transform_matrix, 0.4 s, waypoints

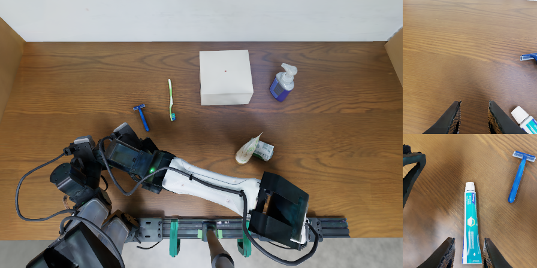R 237 233 145, 48 45 -75, 67 -75 -2, 24. L 266 371 97, 90 15 -40, 18 -98 3, 23. Camera 62 31 792, 32 0 -95, 0 -100 0
right matrix: 0.568 0.666 0.483 0.237 0.492 -0.746 0.449 0.233 0.660 -0.018 -0.751 0.145; gripper: 0.024
left matrix: 0.391 0.179 0.903 0.266 0.100 -0.983 0.152 0.371 0.915 0.031 -0.402 0.097; gripper: 0.023

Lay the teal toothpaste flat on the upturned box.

right matrix: 0.569 0.674 0.471 0.239 0.525 -0.739 0.422 0.233 0.633 0.007 -0.774 0.095
left matrix: 0.382 0.134 0.914 0.268 0.041 -0.991 0.128 0.387 0.923 -0.011 -0.384 0.107; gripper: 0.024
